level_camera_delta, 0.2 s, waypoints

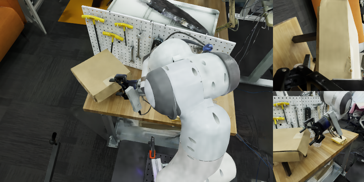R -124 895 570, -87 41 26, -30 -88 37, 87. Camera 1086, 0 85 52, 100 0 0

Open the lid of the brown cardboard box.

R491497516499501497500
